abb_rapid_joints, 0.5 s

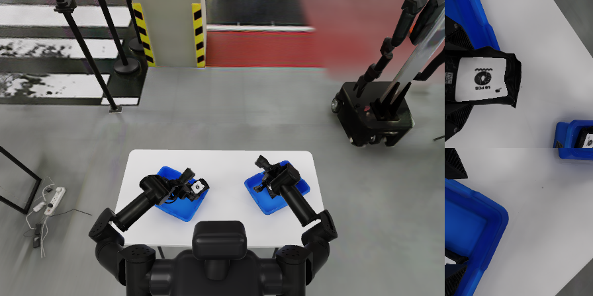R joints -42 -39 40 -89 -1 58 57, 543 -216 130, 25 35 -90, 83 -56 1, 103. L joints -43 46 -50 -105 49 62 -10, 490 133 123, 36 -42 -83, -75 -66 0, 66. Camera -120 -17 1431, 57 0 -82, 1 -100 0
T_ROB_R: MoveAbsJ [-41.5,-38.5,40.0,-89.3,-1.5,58.1,56.7], vmax, fine, tool0;
T_ROB_R: g_MoveTo 103.4;
T_ROB_L: MoveAbsJ [-42.6,45.7,-50.1,-105.5,49.2,61.8,-9.8], vmax, fine, tool0;
T_ROB_L: g_MoveTo 66.0;

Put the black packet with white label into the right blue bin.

T_ROB_R: MoveAbsJ [-41.4,-41.8,44.3,-93.9,-0.9,40.6,62.5], vmax, fine, tool0;
T_ROB_L: MoveAbsJ [-52.9,43.3,-63.9,-104.0,35.2,53.4,-26.5], vmax, fine, tool0;
T_ROB_L: g_MoveTo 24.6;
